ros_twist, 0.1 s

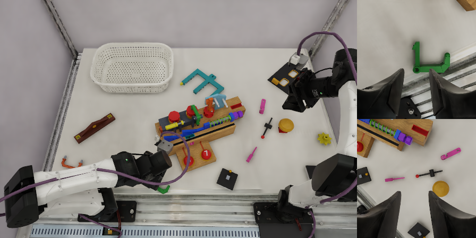R 297 -294 258, 42 55 -72, 73 -67 -8, 44. L 105 145 56, 41 -21 -89, -47 -88 0, 39. Camera -182 46 958, 50 1 -86, 1 -100 -1

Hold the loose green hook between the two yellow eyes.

right_twist: {linear: {x: 0.000, y: 0.000, z: 0.000}, angular: {x: -0.01, y: 0.01, z: -0.04}}
right_gripper: {position: 0.044}
left_twist: {linear: {x: 0.000, y: 0.000, z: 0.000}, angular: {x: 0.00, y: 0.00, z: 0.00}}
left_gripper: {position: 0.039}
